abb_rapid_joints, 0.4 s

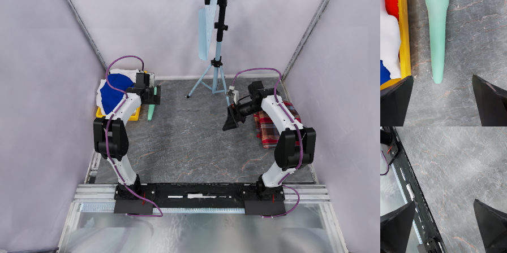R joints 7 95 80 -65 -55 -32, 280 -138 187, -2 82 -57, 69 -40 -60, 83. L joints -8 105 84 -29 -8 -1, 466 261 139, 64 4 -76, -4 -100 -9, 83. Camera -168 1 957, 49 4 -87, 1 -100 -4
T_ROB_R: MoveAbsJ [7.3,95.5,79.9,-65.0,-54.6,-31.9], vmax, fine, tool0;
T_ROB_R: g_MoveTo 83.0;
T_ROB_L: MoveAbsJ [-7.9,105.2,84.3,-29.1,-8.1,-1.3], vmax, fine, tool0;
T_ROB_L: g_MoveTo 83.0;

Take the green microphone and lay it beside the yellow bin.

T_ROB_R: g_MoveTo 83.8;
T_ROB_L: MoveAbsJ [-7.9,105.5,84.2,-29.0,-8.0,-1.2], vmax, fine, tool0;
T_ROB_L: g_MoveTo 83.7;
